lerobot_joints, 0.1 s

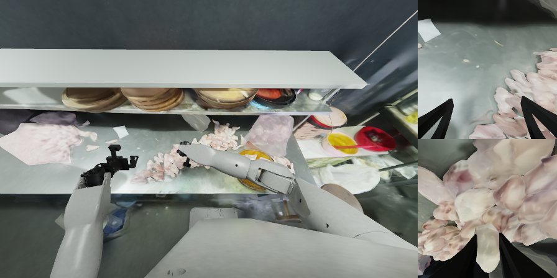R joints -40 -6 78 79 72 0 88, 499 149 90, 33 -17 -93, 34 94 -5, 28. L joints -29 26 29 -113 21 48 19, 420 523 182, 71 1 -71, 1 -100 -1, 89. Torso joints -73. Base. Head 0 58. Camera 161 62 822, 52 0 -85, 1 -100 1
{"right_j1.pos": -40.1, "right_j2.pos": -6.5, "right_j3.pos": 77.6, "right_j4.pos": 79.2, "right_j5.pos": 71.7, "right_j6.pos": -0.2, "right_j7.pos": 87.6, "right_grip.pos": 31, "left_j1.pos": -29.2, "left_j2.pos": 25.9, "left_j3.pos": 28.6, "left_j4.pos": -112.7, "left_j5.pos": 20.6, "left_j6.pos": 47.7, "left_j7.pos": 19.1, "left_grip.pos": 99, "t1.pos": -73.2, "forward.pos": 0.0, "left.pos": 0.0, "turn_left.pos": 0.0, "pan.pos": 0.0, "tilt.pos": 58.3}

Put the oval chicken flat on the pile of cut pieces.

{"right_j1.pos": -40.1, "right_j2.pos": -6.5, "right_j3.pos": 77.6, "right_j4.pos": 79.0, "right_j5.pos": 71.7, "right_j6.pos": -0.2, "right_j7.pos": 87.4, "right_grip.pos": 26, "left_j1.pos": -29.2, "left_j2.pos": 25.9, "left_j3.pos": 28.6, "left_j4.pos": -112.7, "left_j5.pos": 20.6, "left_j6.pos": 47.7, "left_j7.pos": 19.1, "left_grip.pos": 99, "t1.pos": -73.2, "forward.pos": 0.0, "left.pos": 0.0, "turn_left.pos": 0.0, "pan.pos": 0.0, "tilt.pos": 58.4}
